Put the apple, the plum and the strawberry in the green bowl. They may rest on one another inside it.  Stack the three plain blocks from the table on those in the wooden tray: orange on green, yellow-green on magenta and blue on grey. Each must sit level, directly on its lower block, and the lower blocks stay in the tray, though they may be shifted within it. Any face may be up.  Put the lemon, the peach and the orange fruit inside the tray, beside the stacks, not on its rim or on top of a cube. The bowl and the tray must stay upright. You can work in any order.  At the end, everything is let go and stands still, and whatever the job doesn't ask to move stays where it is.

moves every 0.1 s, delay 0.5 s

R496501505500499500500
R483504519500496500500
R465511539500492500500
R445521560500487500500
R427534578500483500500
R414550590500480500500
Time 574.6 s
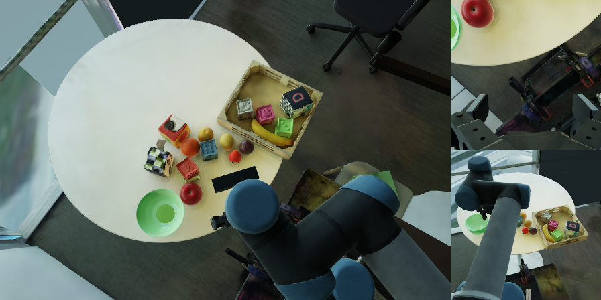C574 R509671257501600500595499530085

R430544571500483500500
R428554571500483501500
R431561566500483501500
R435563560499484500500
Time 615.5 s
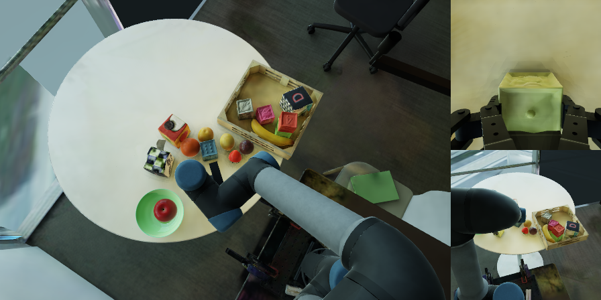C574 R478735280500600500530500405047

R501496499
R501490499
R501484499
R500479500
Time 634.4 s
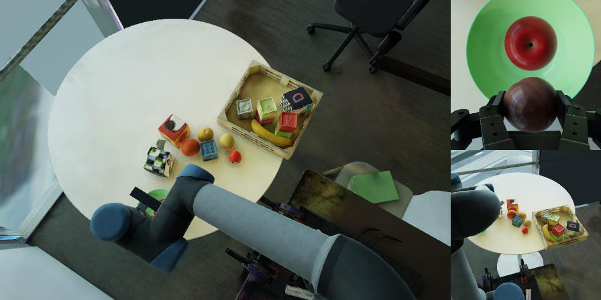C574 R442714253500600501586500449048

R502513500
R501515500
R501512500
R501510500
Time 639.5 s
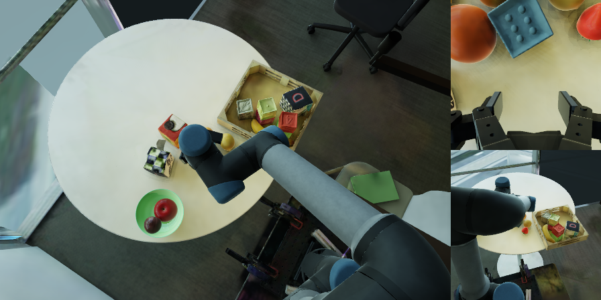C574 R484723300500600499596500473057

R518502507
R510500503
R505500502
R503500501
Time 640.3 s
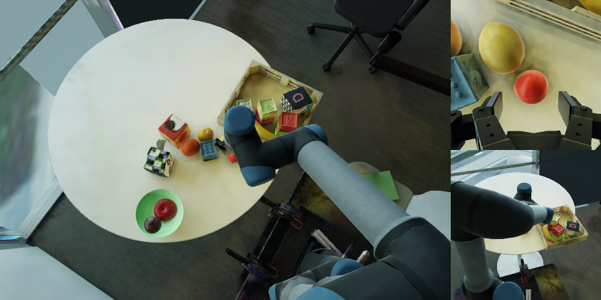C574 R508726312500600500599500485057

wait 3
R500506500
R500512500
R500518500
R500522499
R500525499
R500526499
R500527499
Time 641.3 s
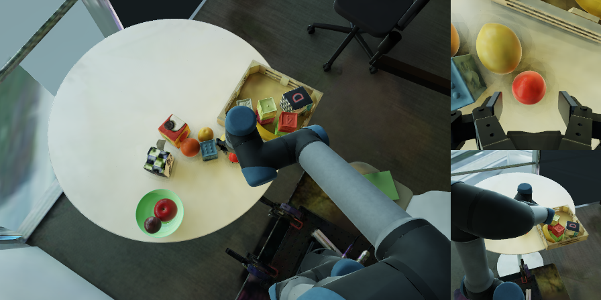C574 R509726312500600500599500485057

R500527498
R500526498
R499525498
R499520498
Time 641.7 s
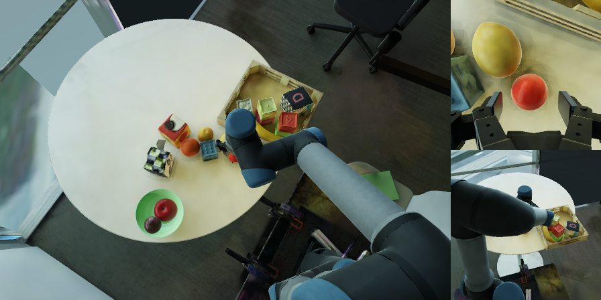C574 R509730312500600501599500485057

R499514498
R500509498
R500506498
R500503499
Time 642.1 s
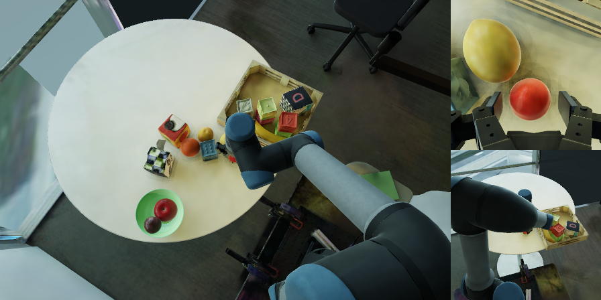C574 R509736312500600501599500485057

R500500499
R499499499499500500460
R499499499499500500460
R499499500500500500460
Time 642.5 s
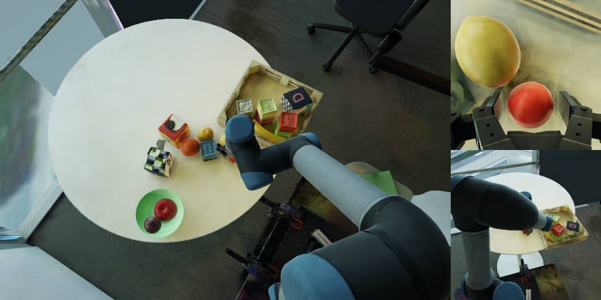C574 R509739312500600501599500485057

hold
R499499501500500500460
R499499501500500500460
R499499501500500500460
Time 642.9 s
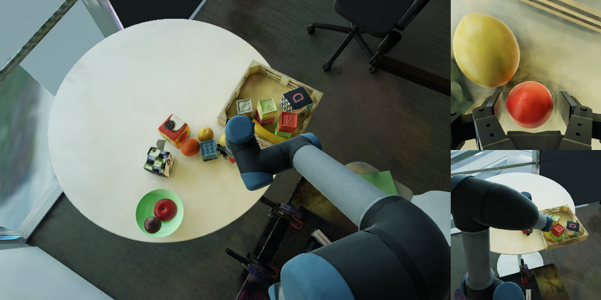C574 R509739311500600500599500485057

hold
hold
hold
hold
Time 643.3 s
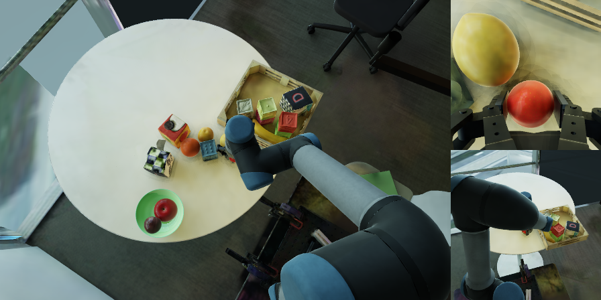C574 R509739311500600500599500485044

R500494500
R500488499
R500483499
R500478500
R500476500
R500475500
R500474500
R500474500
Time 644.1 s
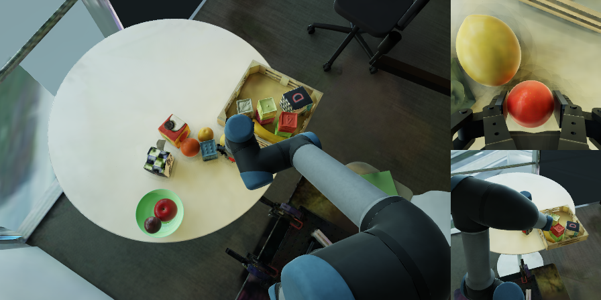C574 R508738311500600500599500485044

R500477500
R500480500
R500485500
R500490500
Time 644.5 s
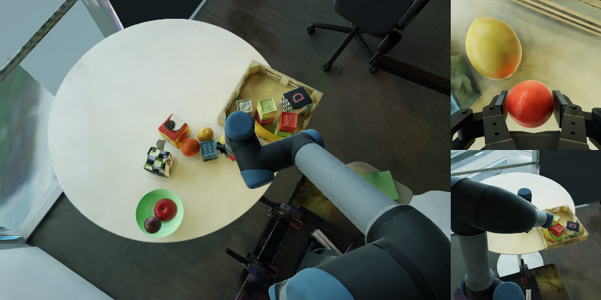C574 R508733311500600500599500485044

R500494500
R500496500
R501498500
R500498500
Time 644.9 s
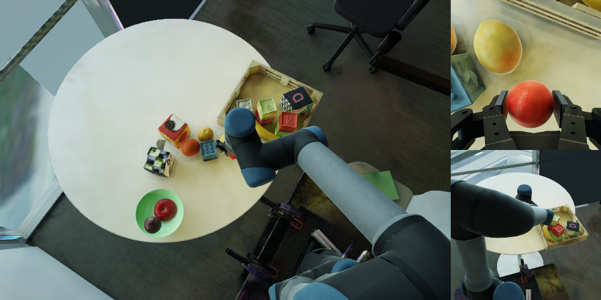C574 R508728311500600500599500485044

R500499501
hold
hold
hold
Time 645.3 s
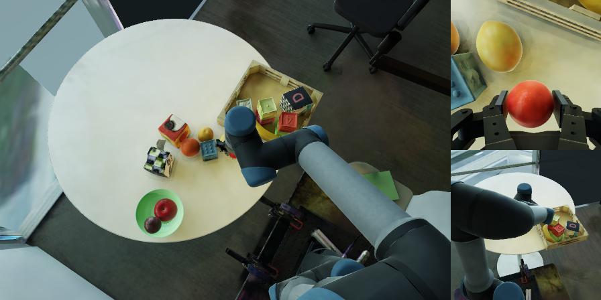C574 R508726311500600500599500485044

R492499498500496500490
R470495493500486500490
R437489483500471500490
R400483467500454500490
R368478445500440500490
R389482451500449500490
R377480431499443499490
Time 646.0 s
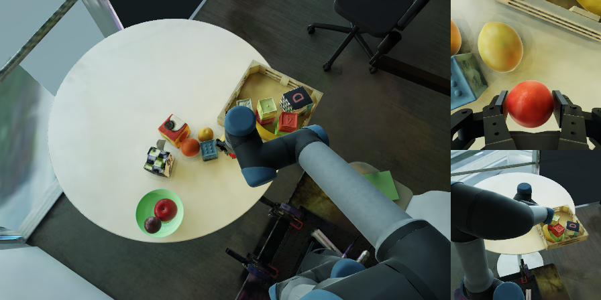C574 R508725311500600500599500486044

R411487445499458499490
R400485427499452499490
R398484413499449499490
R419488427500459500490
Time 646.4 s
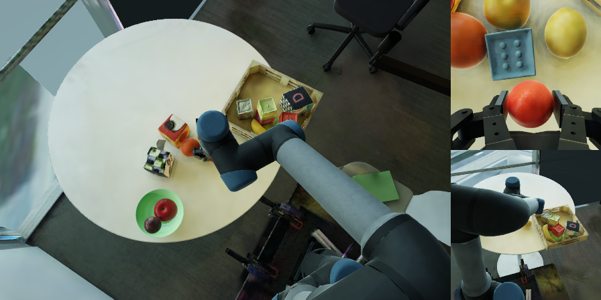C574 R487721305500600501598500518044

R424488423500460500490
R442492436500469500490
R460496453500478499490
R476499470499486499490
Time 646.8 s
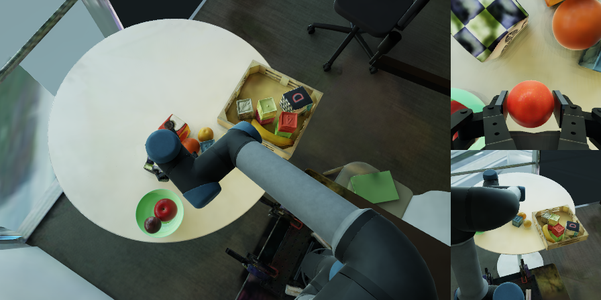C574 R462716291500600500582500557044

R487501483499492499490
R494503492499496499490
R497503496
R499504497
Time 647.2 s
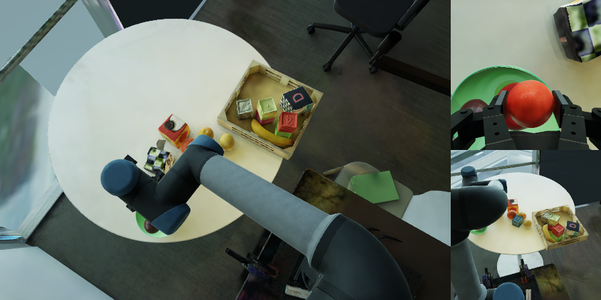C574 R443712274499600500559500581044

R500504498
R500503499
hold
hold
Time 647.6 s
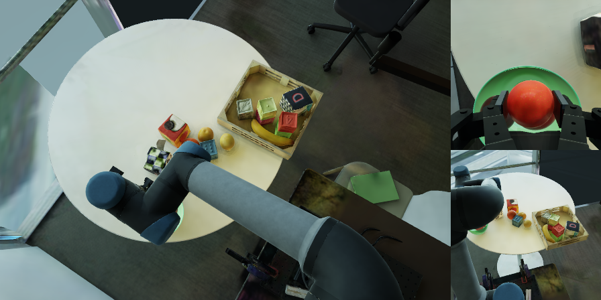C574 R438711268500600500552500586044

hold
hold
hold
R500505501
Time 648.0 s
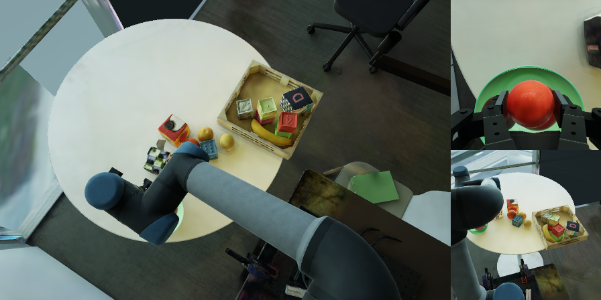C574 R438712268500600500551500586044

R500511501
R501517500
R501522500
R501524500
R501525500
R501524500
R501522500
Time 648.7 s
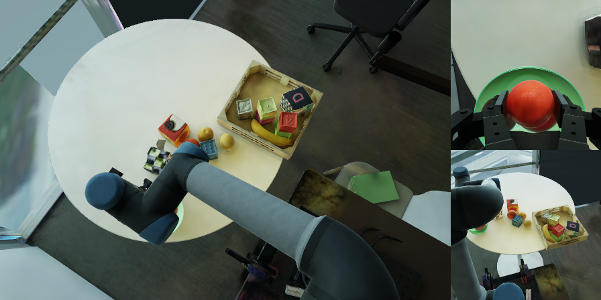C574 R438713268500600500551500586044

R501520500
R501515500
R502511500
R502507500500500500514
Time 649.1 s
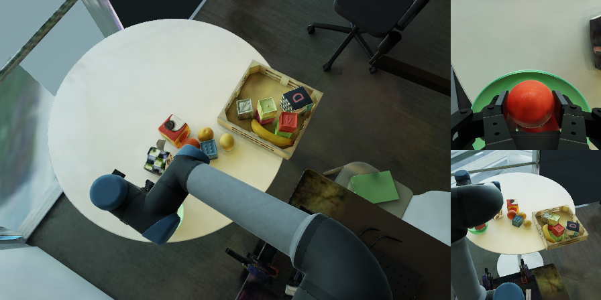C574 R438718268500600500551500586044

R502504500500500500508
R501503500500500500508
R501502500500500500508
R501495500
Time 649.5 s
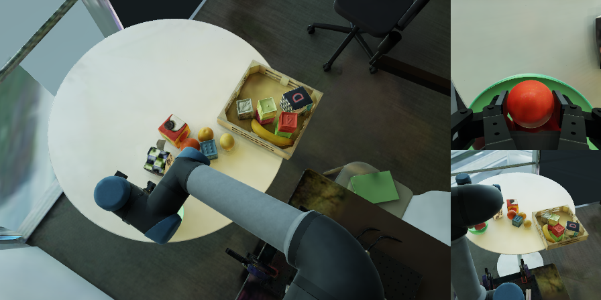C574 R437723268500600500551500586044

R501489500
R501482500
R500477500
R499473501501500500532
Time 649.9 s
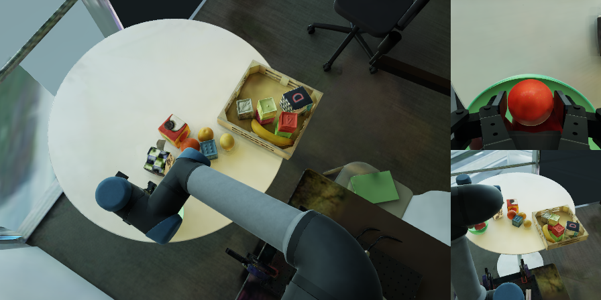C574 R438724268500600500551500586050

R499471501501500501532
R499476501501500501532
R499481501501500501531
R498486501501500501516
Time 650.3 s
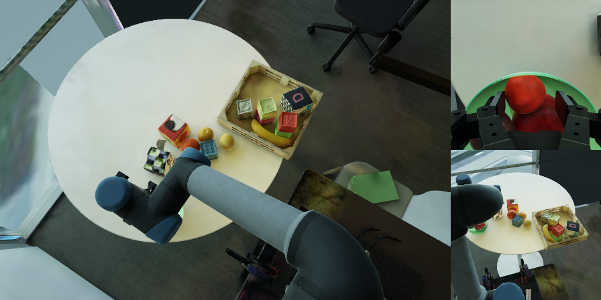C574 R438723267500600499551500586052

R498489501
R498491501
R498492501
R499493501
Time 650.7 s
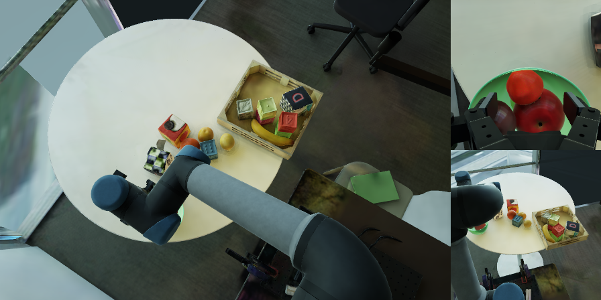C574 R438718267501600499551500586074

R499495501
R499497500
hold
hold
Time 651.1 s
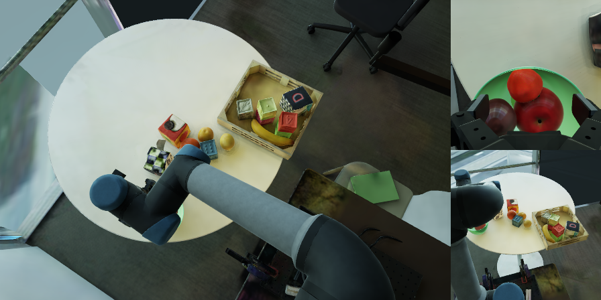C574 R438717267500600500551500586083

hold
R500502499
R501502500
R501502500
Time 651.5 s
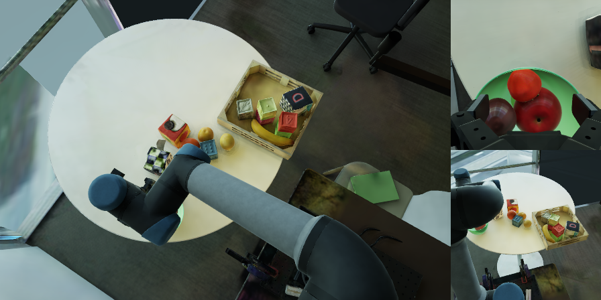C574 R438715268500600500551500586083

R501502500
R501502500
R501502500
R502502504
R505503515499498502500
R511505531498495504500
R518507549498491507500
R526508567498487511500
R534507581500484513500
R543506590502482516500
R550505595504481517500
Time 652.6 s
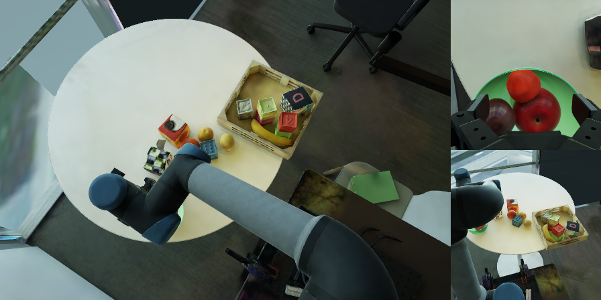C574 R438715269499600500551500586083

R555504594507480517500
R557502588508481516500
R555501578510483514500
R549499565509485512500
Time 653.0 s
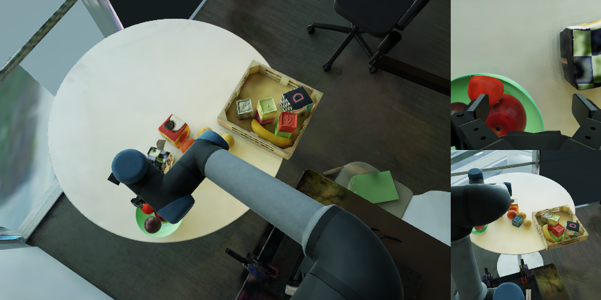C574 R444717283492600498542505591083

R538498548508489509500
R525498531505493506500
R515498518503496503500
R508498509502498502500
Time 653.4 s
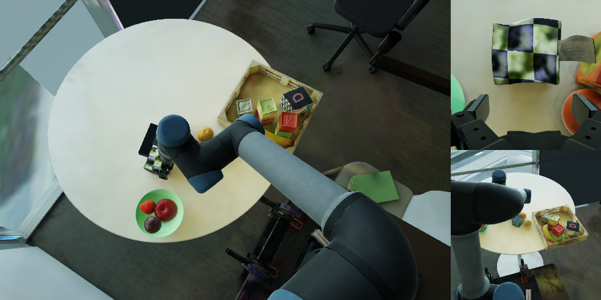C574 R456719306478598500526506596083

R504498504
R501498502
R500498501
R500498501
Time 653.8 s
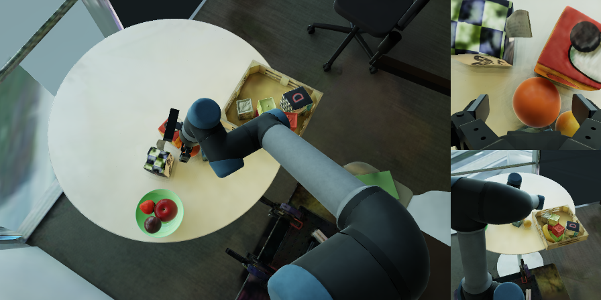C574 R466719318471595503516501599083

hold
hold
hold
hold
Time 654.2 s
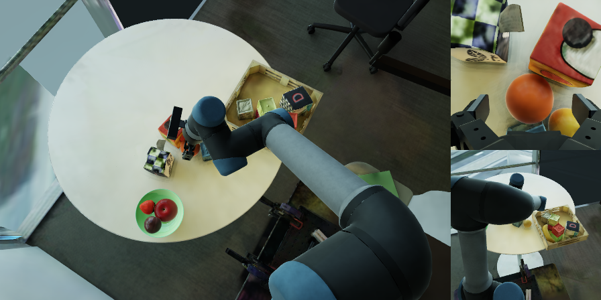C574 R467719320469595504515500599083

hold
R500506500
R500512500
R500518500
